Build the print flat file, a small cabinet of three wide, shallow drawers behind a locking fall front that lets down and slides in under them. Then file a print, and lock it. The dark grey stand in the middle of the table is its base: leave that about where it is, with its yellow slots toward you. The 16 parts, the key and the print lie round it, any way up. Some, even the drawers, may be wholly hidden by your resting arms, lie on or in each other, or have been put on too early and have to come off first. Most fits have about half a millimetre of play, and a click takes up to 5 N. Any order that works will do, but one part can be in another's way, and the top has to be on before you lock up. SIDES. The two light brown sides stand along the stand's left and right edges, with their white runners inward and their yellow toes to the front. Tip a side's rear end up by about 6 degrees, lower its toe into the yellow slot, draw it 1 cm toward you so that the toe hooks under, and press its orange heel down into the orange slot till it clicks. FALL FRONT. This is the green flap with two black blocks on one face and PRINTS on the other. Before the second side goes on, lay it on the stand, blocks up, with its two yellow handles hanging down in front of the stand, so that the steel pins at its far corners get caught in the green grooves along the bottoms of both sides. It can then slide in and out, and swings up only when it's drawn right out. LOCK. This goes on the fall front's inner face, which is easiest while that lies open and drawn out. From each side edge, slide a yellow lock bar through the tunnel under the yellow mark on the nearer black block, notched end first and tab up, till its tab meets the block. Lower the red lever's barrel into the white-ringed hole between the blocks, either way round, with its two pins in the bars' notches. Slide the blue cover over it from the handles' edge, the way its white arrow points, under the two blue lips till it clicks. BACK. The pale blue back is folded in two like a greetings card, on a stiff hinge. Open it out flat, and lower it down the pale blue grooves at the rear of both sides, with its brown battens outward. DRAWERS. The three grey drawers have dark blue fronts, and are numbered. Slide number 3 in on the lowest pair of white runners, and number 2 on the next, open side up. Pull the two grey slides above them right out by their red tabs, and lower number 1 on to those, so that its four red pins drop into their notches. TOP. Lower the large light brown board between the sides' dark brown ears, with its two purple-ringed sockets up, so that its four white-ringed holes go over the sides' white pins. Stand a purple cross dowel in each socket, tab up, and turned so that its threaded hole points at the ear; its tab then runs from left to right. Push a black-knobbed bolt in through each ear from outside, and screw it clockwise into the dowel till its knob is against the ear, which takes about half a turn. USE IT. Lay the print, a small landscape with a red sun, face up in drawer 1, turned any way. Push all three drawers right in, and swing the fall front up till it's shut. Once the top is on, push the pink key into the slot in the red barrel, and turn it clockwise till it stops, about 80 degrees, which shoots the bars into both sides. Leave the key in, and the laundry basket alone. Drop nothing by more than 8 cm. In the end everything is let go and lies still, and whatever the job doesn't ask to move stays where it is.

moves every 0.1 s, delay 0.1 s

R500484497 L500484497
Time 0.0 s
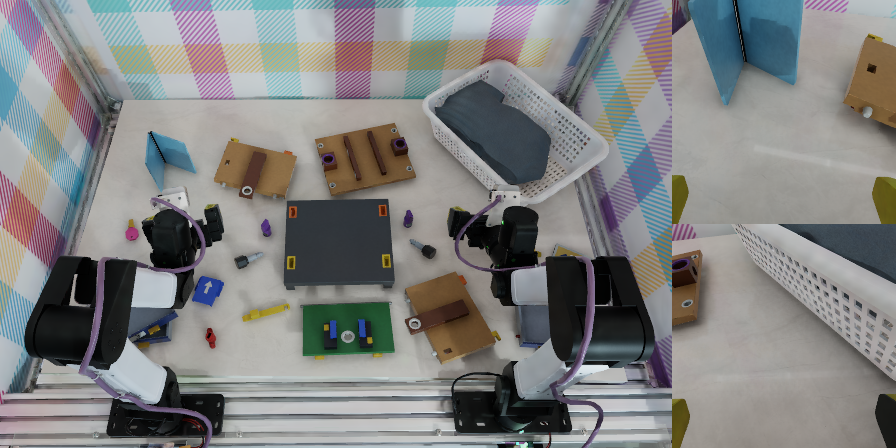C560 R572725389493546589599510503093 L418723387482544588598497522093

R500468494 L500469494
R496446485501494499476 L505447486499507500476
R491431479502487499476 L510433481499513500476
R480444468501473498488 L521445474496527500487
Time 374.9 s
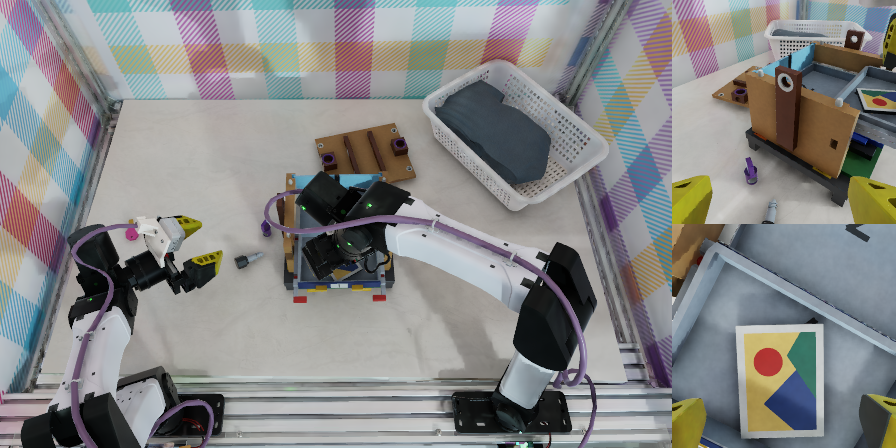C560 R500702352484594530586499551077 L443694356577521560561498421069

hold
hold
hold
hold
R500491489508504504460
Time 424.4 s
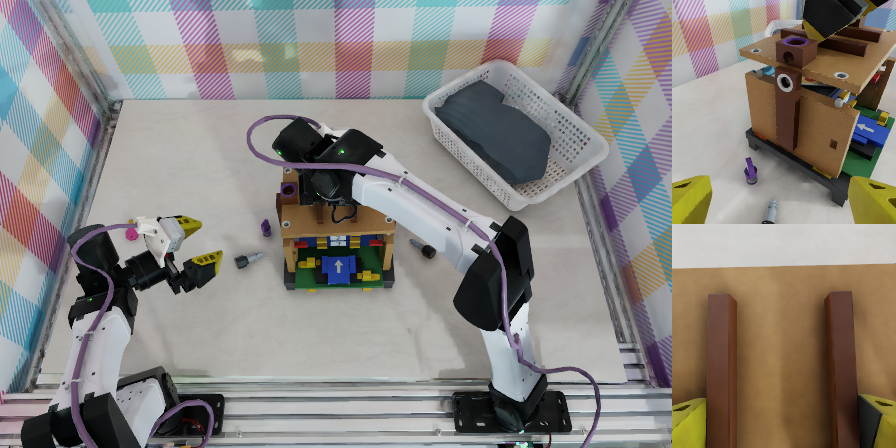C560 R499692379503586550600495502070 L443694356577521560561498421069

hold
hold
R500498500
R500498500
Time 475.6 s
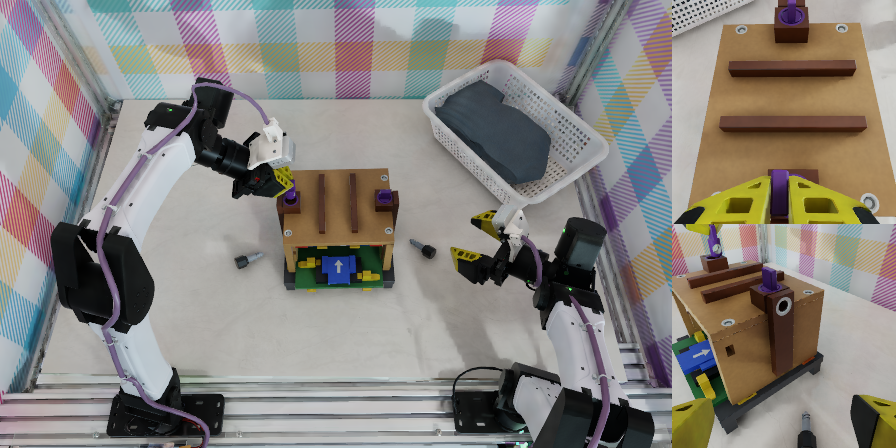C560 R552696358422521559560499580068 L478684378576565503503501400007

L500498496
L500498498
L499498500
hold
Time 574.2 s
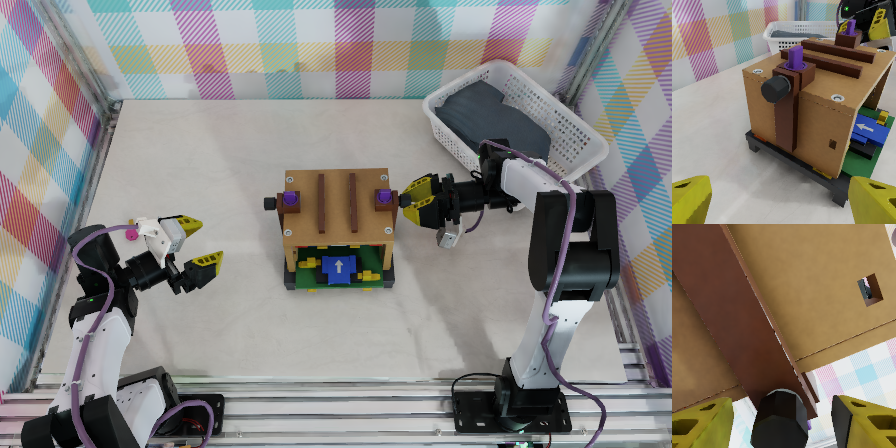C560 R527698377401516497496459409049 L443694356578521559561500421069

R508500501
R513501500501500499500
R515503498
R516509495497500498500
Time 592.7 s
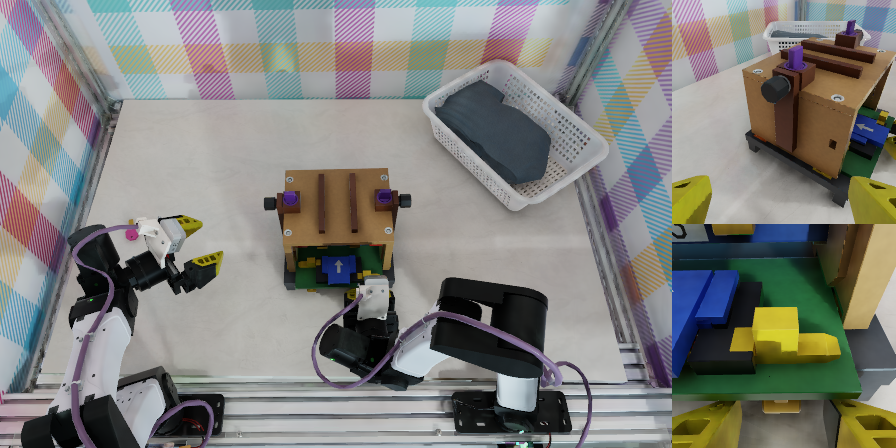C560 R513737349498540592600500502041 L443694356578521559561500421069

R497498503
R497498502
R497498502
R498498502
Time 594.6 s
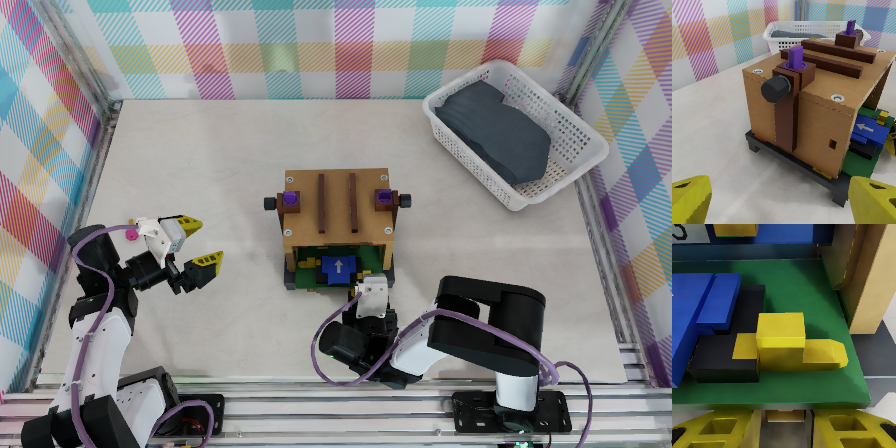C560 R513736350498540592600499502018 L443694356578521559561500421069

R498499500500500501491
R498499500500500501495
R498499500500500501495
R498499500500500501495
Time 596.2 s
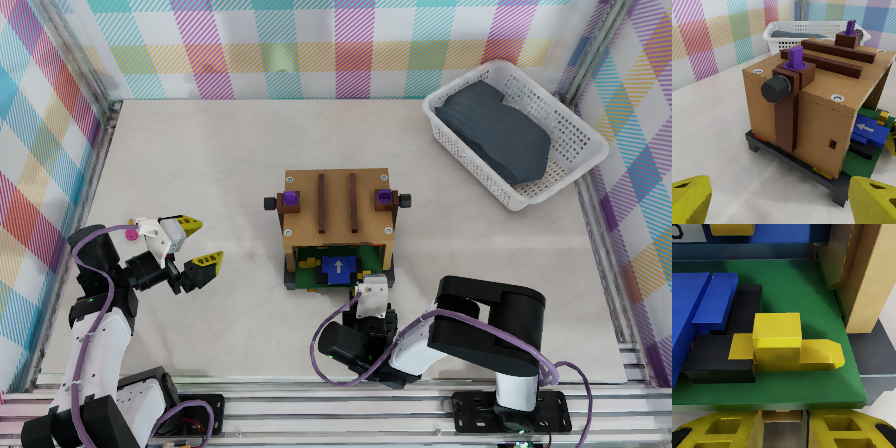C560 R513736350499540592600499501018 L443694356578521559561500421069

R503499480
R504499479
R504499479
R505499479
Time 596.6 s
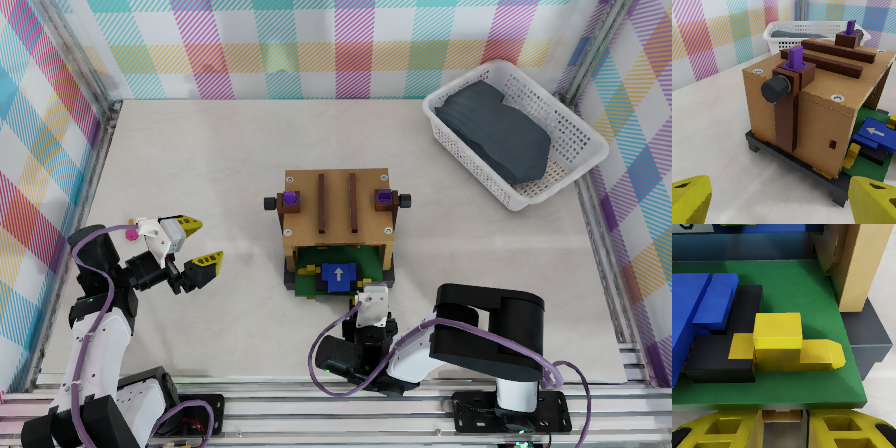C560 R513736345499539592600500501018 L443694356578521559561500421069

R505498479
R506498479
R506498485
R506498486
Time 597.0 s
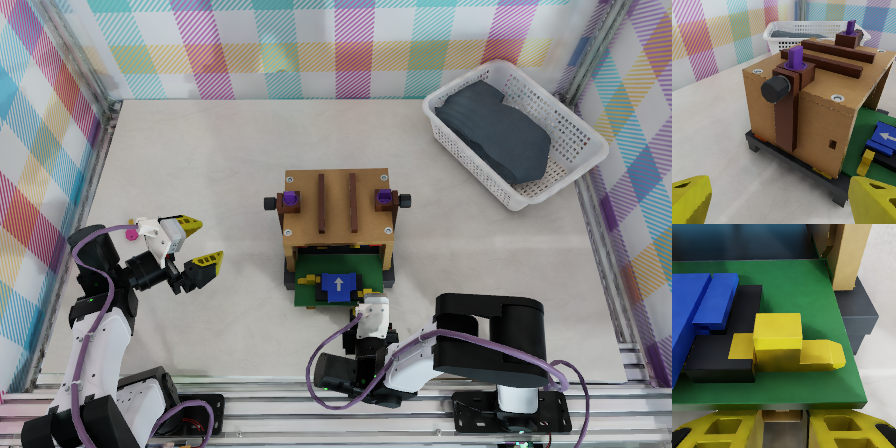C560 R513736340499540592600500501018 L443694356578521559561500421069

R506498487
R506499486
R505499487499500499500
R504500487
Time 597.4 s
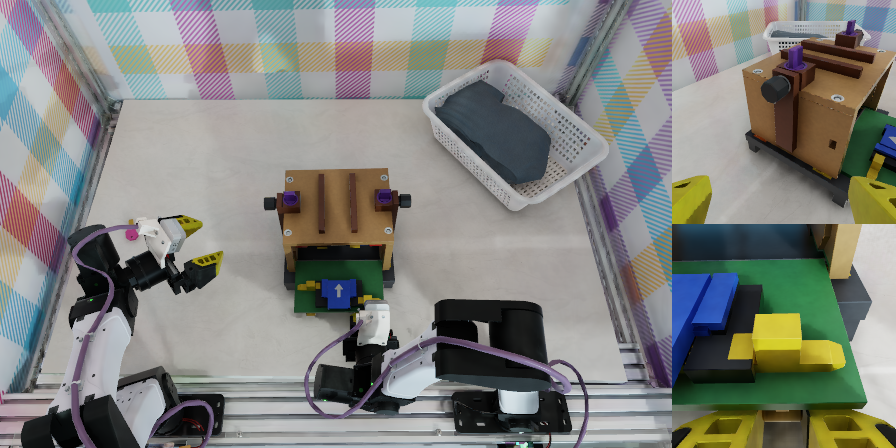C560 R513736337499540592600501501018 L443694356578521559561500421069

R503501488499499499500
R503502489
R503502492
R503502494
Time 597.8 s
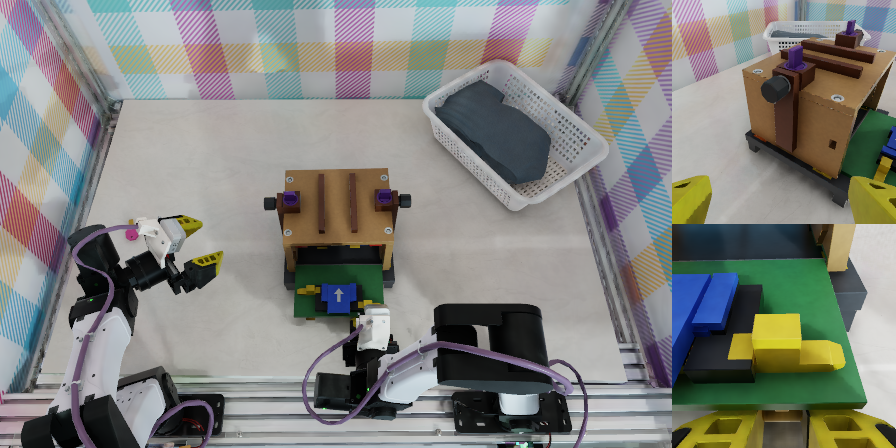C560 R513736335499541591600501501018 L443694356578521559561500421069

R503502495
R503502495
R503502495
R502502495
R502502496
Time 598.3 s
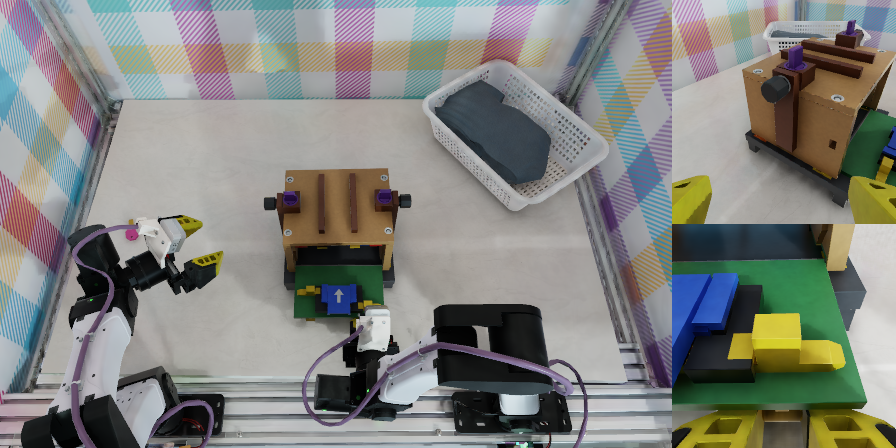C560 R513736335499540591600501501018 L443694356578521559561500421069

R502503496
R502503496
R502503496
R502503496
R502504496
R502504496
R501496496
R501489495498499499500
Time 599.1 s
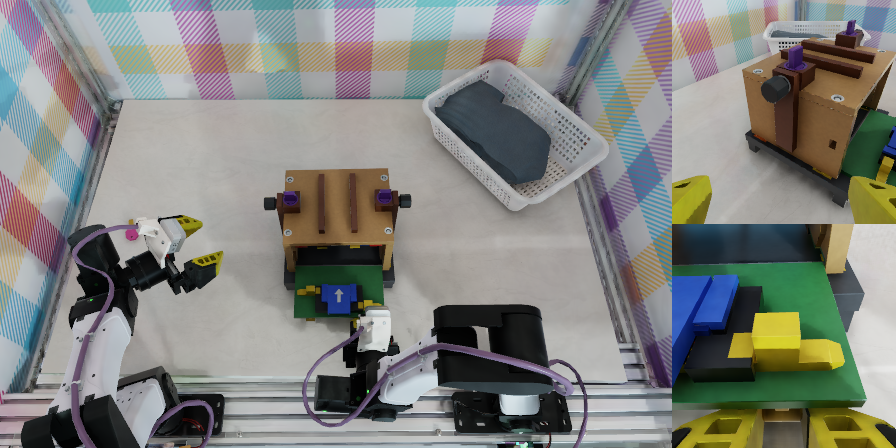C560 R513736334499540592600501501018 L443694356578521559561500421069

R501482496497499499500
R501477496497499499500
R501476498496499499500
R501477499496499499500
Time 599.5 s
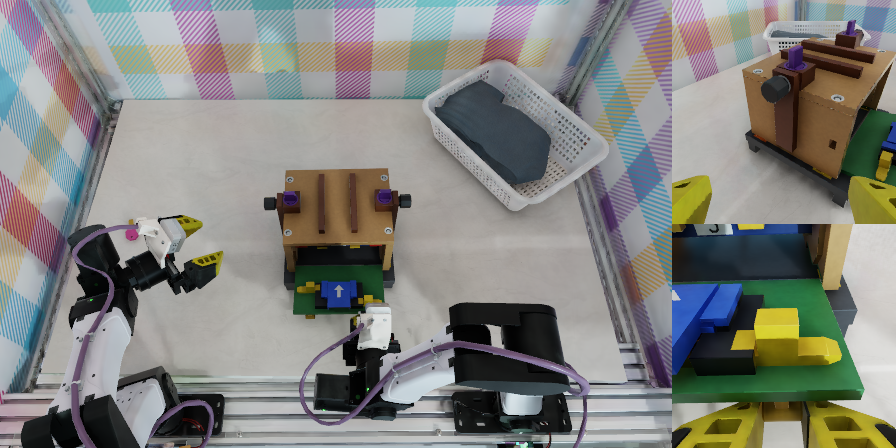C560 R513730334499541591600501501018 L443694356578521559561500421069

R501477501496499500500
R500477503496498500500
R500476504496498499500
R500475506496499500500
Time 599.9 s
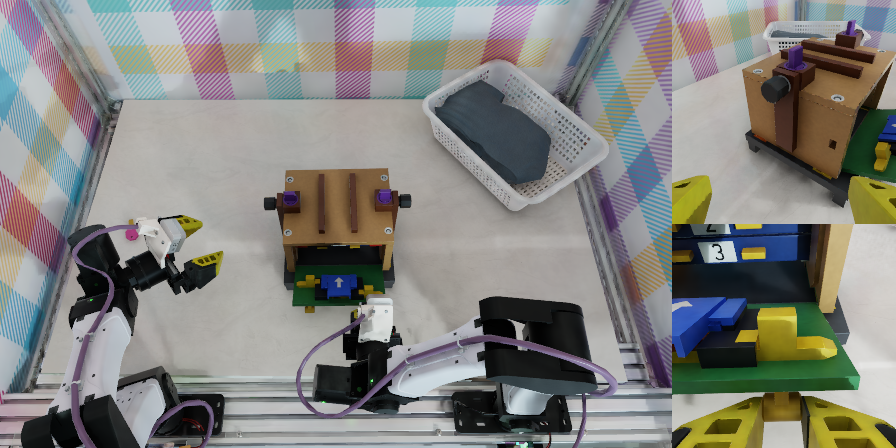C560 R513724335499544590600501501018 L443694356578521559561500421069

R500474508497499500500
R500473510
R500478508
R499483506
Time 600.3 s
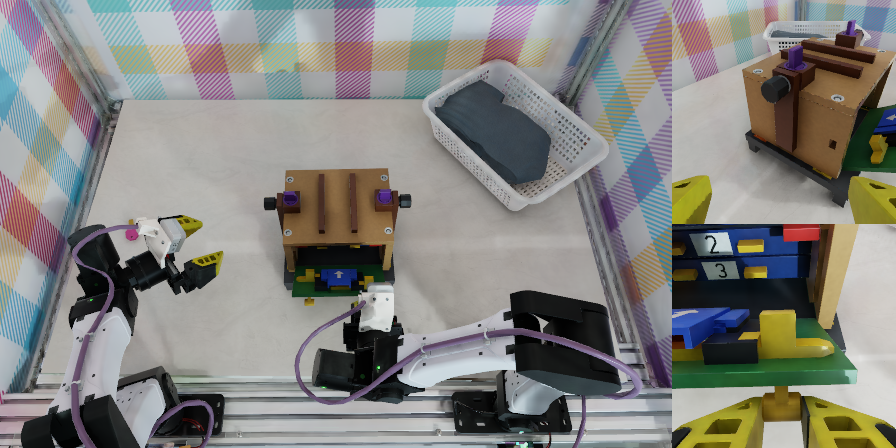C560 R513720337499548588600501501018 L443694356578521559561500421069

R500487503
R500488503
R500488503
R499488503
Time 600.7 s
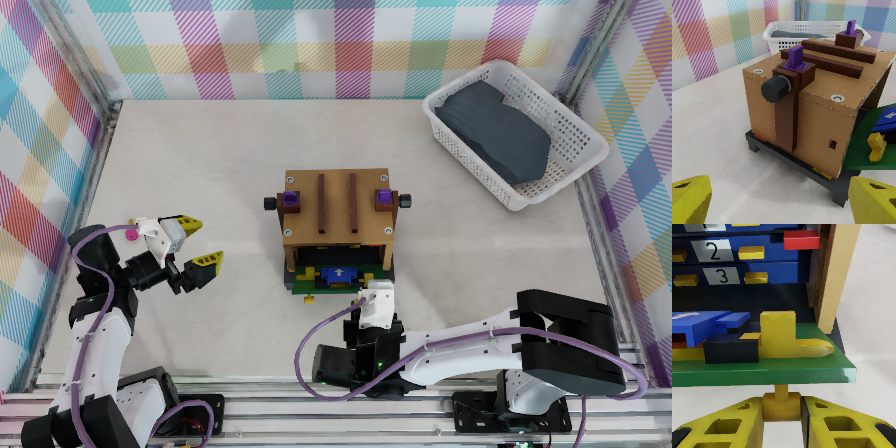C560 R513719337499548588600501501018 L443694356578521559561500421069

R499489503
R499491502
R499492501
R499493501
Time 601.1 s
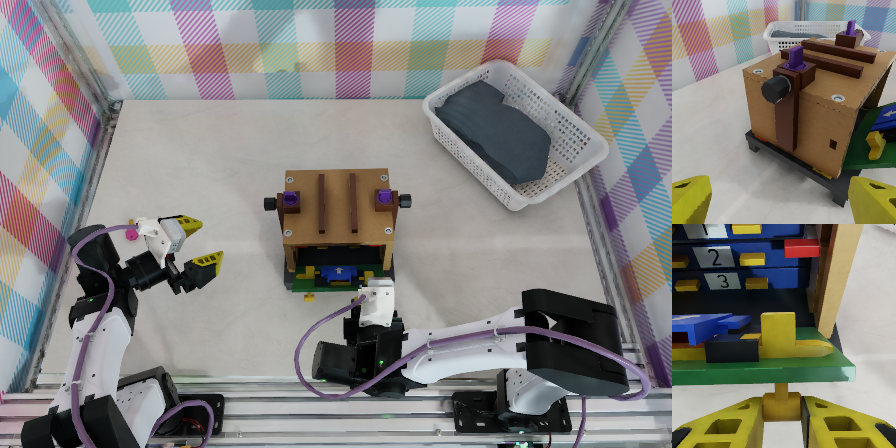C560 R514718338499548588600501501018 L443694356578521559561500421069

R499493501
R499494501
R499493501
R499494501
R500494500
R499494500
R500494500
R499494500
R499494501
R499488505501500501500
R499482509500500500500
R499479514
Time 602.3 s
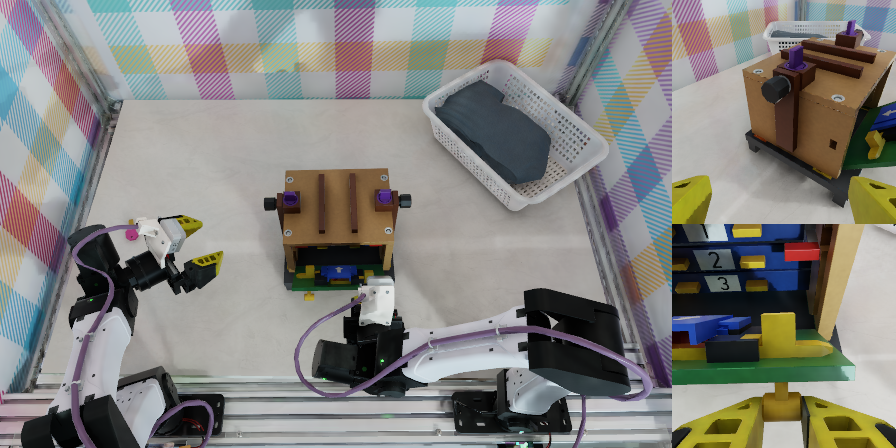C560 R514717339499549587600501501018 L443694356578521559561500421069

R500478516499500500500
R501480518499500499500
R501481520499500499500
R501483522499500499500
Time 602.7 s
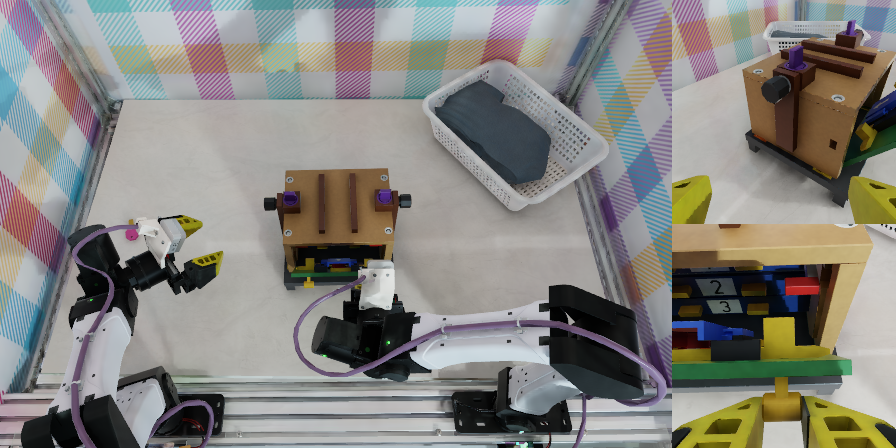C560 R513712343499552585600501501018 L443694356578521559561500421069

R501485522499500499500
R500489517
R500491516
R501492516501500499500
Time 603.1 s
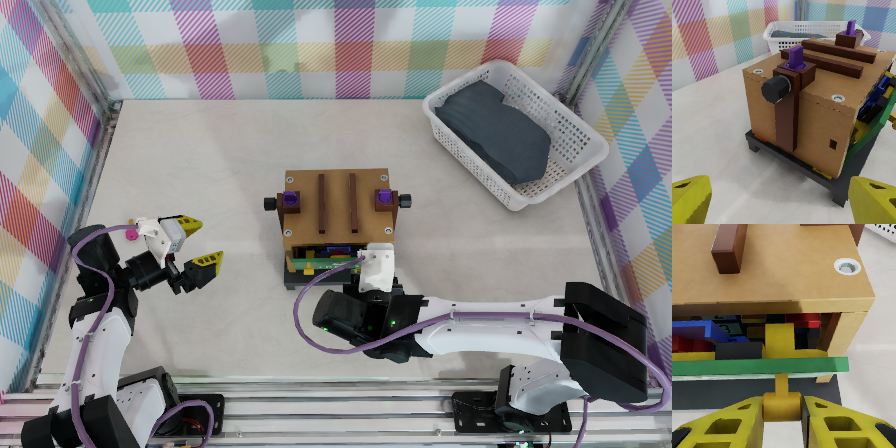C560 R513709347499554584600500501018 L443694356578521559561500421069

R500493514
R499493514
R499492516
R499492517
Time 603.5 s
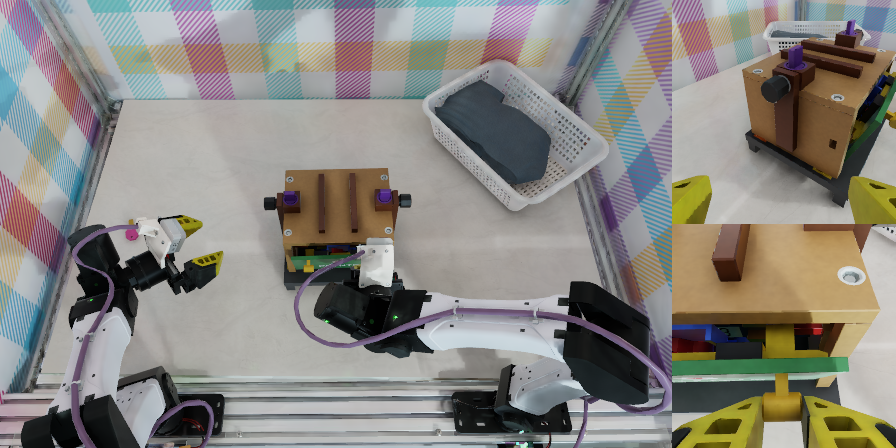C560 R513709349498556583600499503018 L443694356578521559561500421069

R499491518503501501500
R499491519503502501500
R499491519503502501500
R499492516504502501500
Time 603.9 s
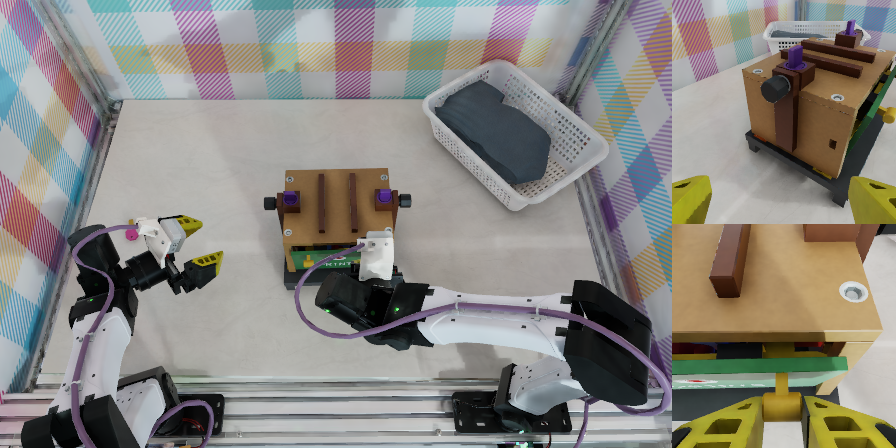C560 R513708351498558582600500503018 L443694356578521559561500421069

R499493514504502501500
R499494513505502501500
R499494513505502501500
R499494512505502501500
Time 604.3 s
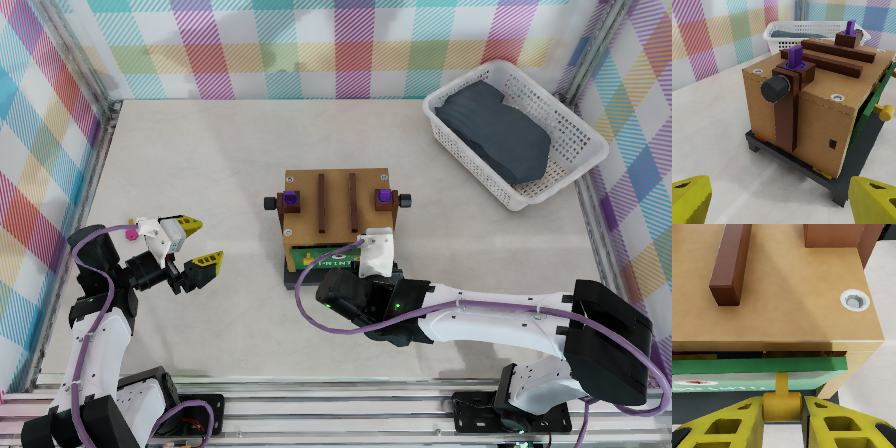C560 R513708352498558582600500503018 L443694356578521559561500421069

R499494512505502501500
R499495510504502501500
R499496507504502501500
R499497505503502501500
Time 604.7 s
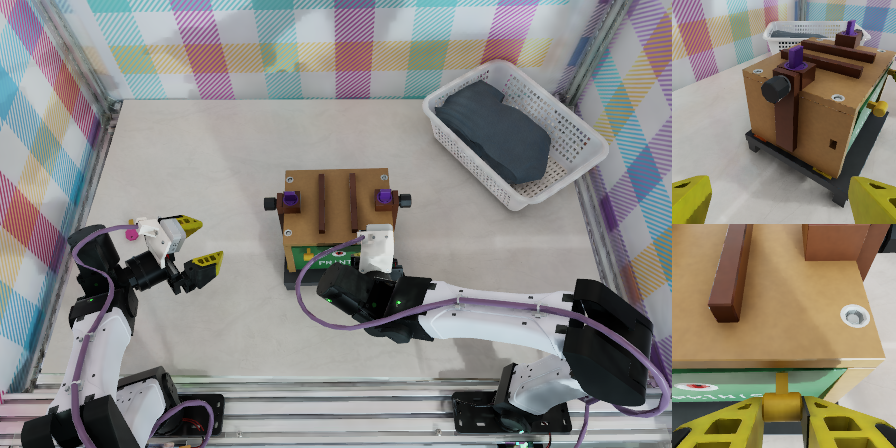C560 R513707354498556583600500503018 L443694356578521559561500421069

R499497503503502501500
R499498502
R500498501
hold
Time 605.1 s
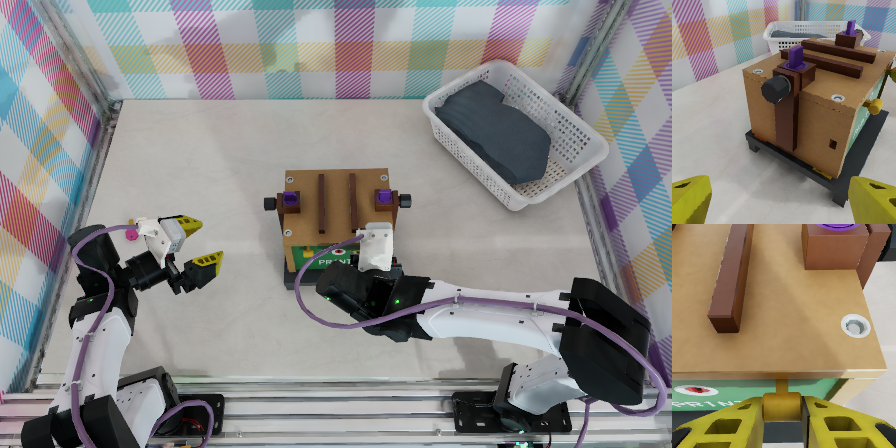C560 R513707355499555584600500502018 L443694356578521559561500421069

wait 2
R501500502
R501501503
R500501503
hold
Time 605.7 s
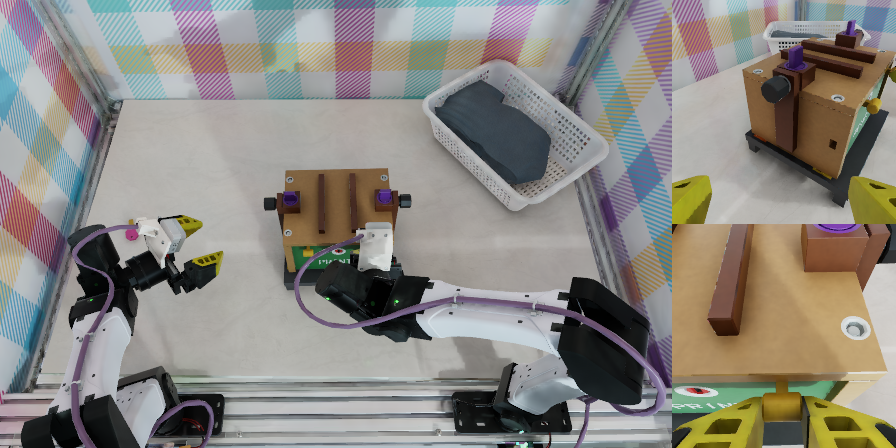C560 R513707355499555584600500502018 L443694356578521559561500421069

hold
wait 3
R500501501500500501522
R500501501500500501522
R500504498498499499513
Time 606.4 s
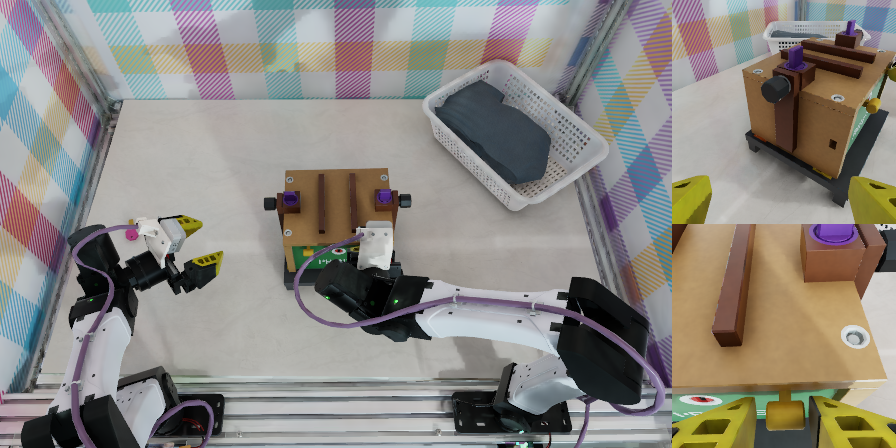C560 R513705356499551586600502500038 L443694356578521559561500421069

R501508496496498498500
R501508496496498498500
R501508496496498498500
R501507488496498498500
R501506482496498498500
R502505477496498498500
R505504476496498497500
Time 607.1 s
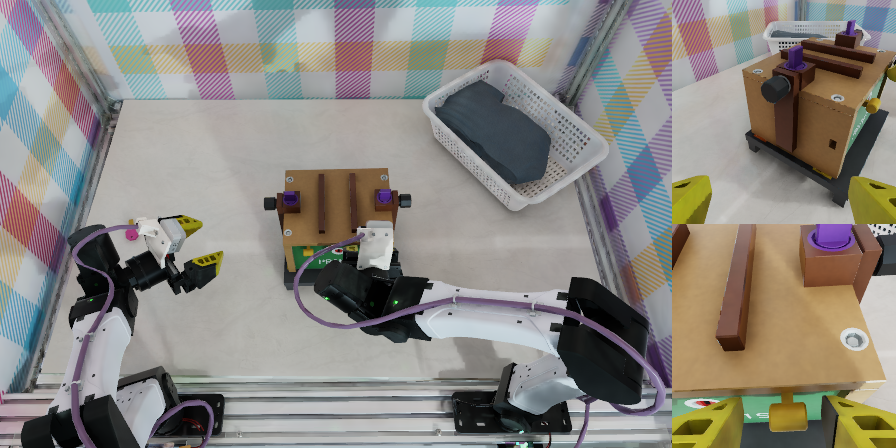C560 R512705354498551586600504500038 L443694356578521559561500421069

R509505481495499495500
R512504483496500494500
R512504483496500494500
R512503481496499494500
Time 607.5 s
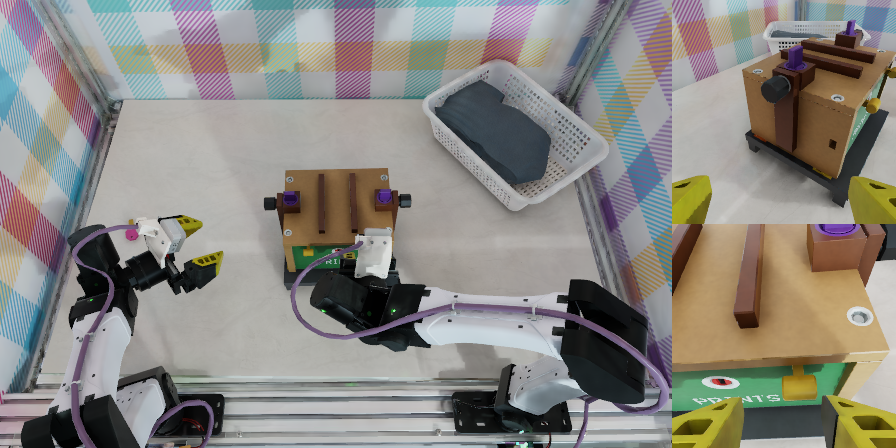C560 R511705351497551586600505500038 L443694356578521559561500421069

R512503481496499493500
R513503482496499493500
R513503484496499493500
R514504487496499493500
